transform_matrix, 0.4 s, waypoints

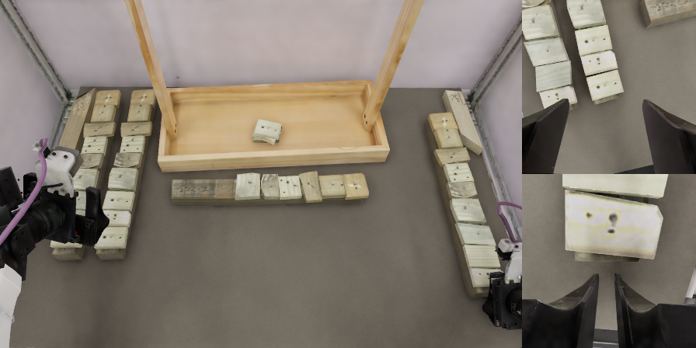R 167 -458 32, 52 4 -85, 9 -100 0, 17. L 289 343 196, 70 -18 -69, -24 -97 1, 80. Camera -20 6 875, 51 1 -86, 1 -100 -1
right matrix: 0.851 0.090 0.517 0.167 0.078 -0.996 0.044 -0.458 0.519 0.003 -0.855 0.032; gripper: 0.017
left matrix: 0.668 -0.242 0.704 0.289 -0.162 -0.970 -0.179 0.343 0.726 0.005 -0.688 0.196; gripper: 0.080

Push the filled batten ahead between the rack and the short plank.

right matrix: 0.845 0.082 0.528 0.190 0.083 -0.996 0.021 -0.459 0.528 0.027 -0.849 0.040; gripper: 0.016
left matrix: 0.669 -0.242 0.703 0.289 -0.162 -0.970 -0.179 0.343 0.726 0.006 -0.688 0.196
